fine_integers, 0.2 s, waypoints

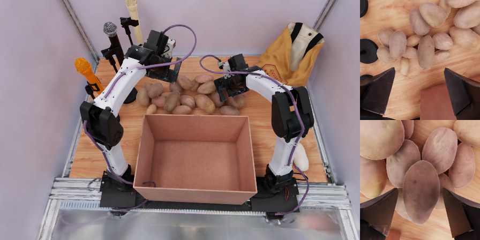R 408 -158 73, 41 21 -89, 43 -90 -1, 84. L 393 136 227, 53 -17 -83, -32 -95 -1, 91. Camera -200 15 947, 48 6 -88, 3 -100 -5
40758,-15762,7342,-28719,-6490,-7021,8373,39256,13561,22708,28900,-4755,8745,9076

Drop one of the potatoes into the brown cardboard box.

40757,-15760,7340,-28700,-6463,-7043,7895,39309,13559,22752,28896,-4764,8691,8970
